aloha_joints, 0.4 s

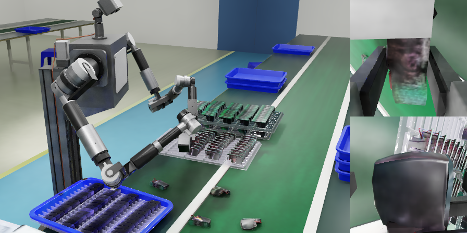R joints 132 -62 -121 -97 83 88 -136, 405 -127 147, -1 72 -70, 1 70 72, 70. L joints -117 -98 148 -101 -33 77 107, 436 -111 157, 8 -70 -71, -1 72 -70, 23. Camera 528 -1777 873, -10 93 -34, 99 10 0
[-2.045, -1.706, 2.591, -1.768, -0.577, 1.350, 1.874, 0.28, 2.299, -1.075, -2.107, -1.700, 1.455, 1.539, -2.372, 0.85]

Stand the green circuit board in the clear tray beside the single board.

[-2.043, -1.697, 2.587, -1.784, -0.581, 1.358, 1.872, 0.14, 2.331, -1.030, -2.063, -1.717, 1.506, 1.605, -2.347, 0.86]
